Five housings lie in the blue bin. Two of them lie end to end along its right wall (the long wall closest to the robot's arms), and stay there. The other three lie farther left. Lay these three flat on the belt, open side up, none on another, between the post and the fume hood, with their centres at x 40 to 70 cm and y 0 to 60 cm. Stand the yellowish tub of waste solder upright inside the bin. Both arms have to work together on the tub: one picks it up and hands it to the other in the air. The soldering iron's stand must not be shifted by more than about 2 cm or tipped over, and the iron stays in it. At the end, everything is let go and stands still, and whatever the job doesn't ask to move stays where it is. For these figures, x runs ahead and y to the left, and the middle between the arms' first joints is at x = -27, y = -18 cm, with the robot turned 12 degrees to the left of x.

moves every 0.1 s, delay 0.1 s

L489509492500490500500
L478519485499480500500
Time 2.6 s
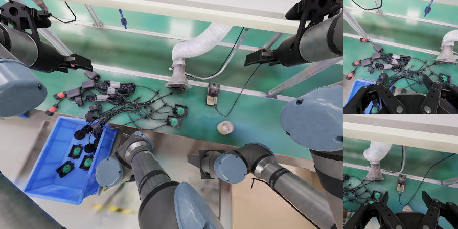C572 R579586329498588548600500503088 L417592324500590544600497506087

L465529476499469500500
L457536470499462500500
L451540465499457500500
L449543463499454500500
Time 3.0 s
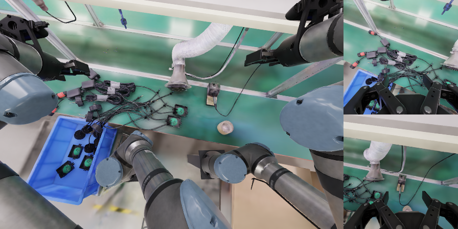C572 R579586329498588548600500503088 L410598319491590542596498527087

L447544462499453500500
L447544461499452500500
L447545461499452500500
L447545461499452500500
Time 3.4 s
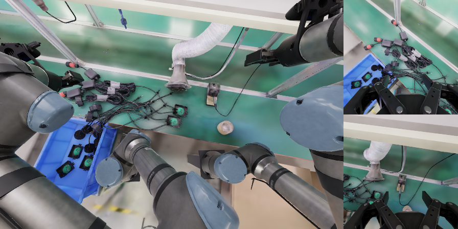C572 R579586329498588548600500503088 L398609310476591534579498561087

L447545460499452500500
L447545460499452500500
L447545460499452500500
L448545460500452500500
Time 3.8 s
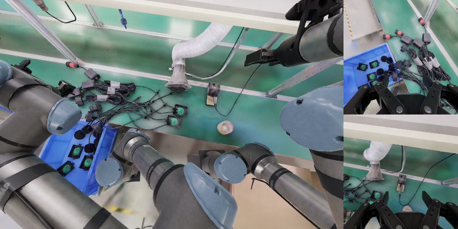C572 R579586329498588548600500503088 L385619301465591521549499587087

L448545460500452499500
L448545460500452499500
L448546460500452499500
L448546460500452499500
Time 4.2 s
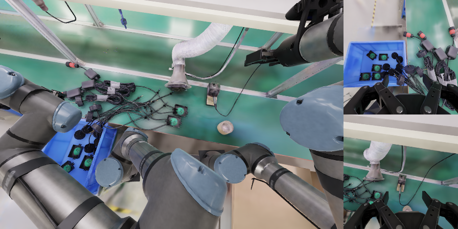C572 R579586329498588548600500503088 L373630291460591506511499599087

L449546460500452499500
L449546461500452499500
L449546461500452499500
L449546460500452499500
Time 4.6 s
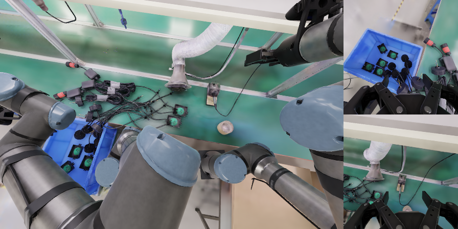C572 R579586329498588548600500503088 L360641282462592490471499596087

L449547460500453499500
L448548460500453499500
L448554459500453499500
L448560458500452499500
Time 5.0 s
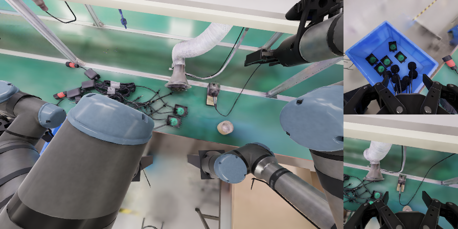C572 R579586329498588548600500503088 L350651274469592478441499580087

L448571457500453499500
L449580455500453500500
L454590456500458500500
L459598458500463500500
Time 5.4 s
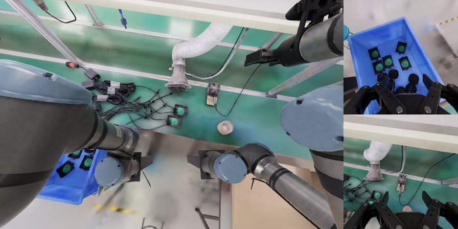C572 R579586329498588548600500503088 L336669263482593467412500547087

L468596464500472500500
L476592469500479500500
L484577476500487500500
L490563482500492500500
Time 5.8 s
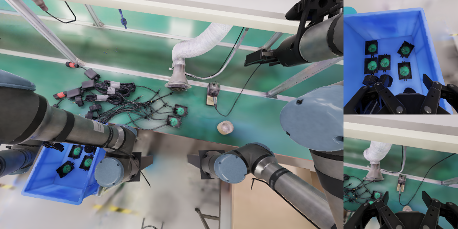C572 R579586329498588548600500503088 L328691254492593463403501523087

L494543488500496500500
L498527493
L499515496
L500507498
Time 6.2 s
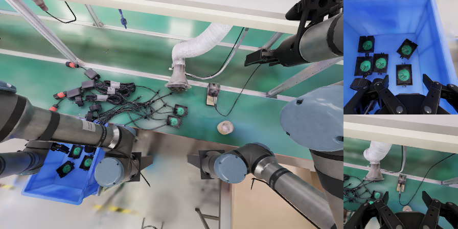C572 R579586329498588548600500503088 L326703250493593463402500518087

L500503499
hold
hold
hold
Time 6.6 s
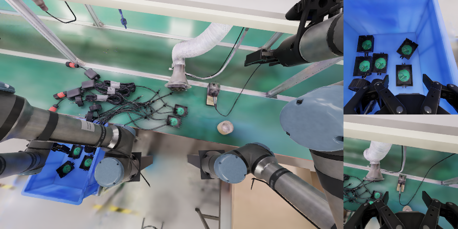C572 R579586329498588548600500503088 L326704250494593463402500518087

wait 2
L499514498
L499527496
L498544493
L498556491
L498559490
L499560490
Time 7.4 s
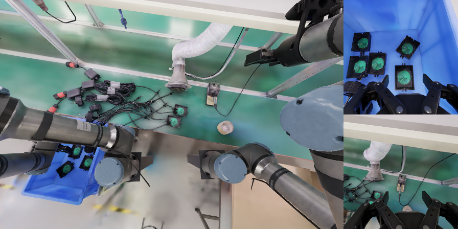C572 R579586329498588548600500503088 L325713249494593463402501518087

L499554491
L499548492
L498538494
L498529495
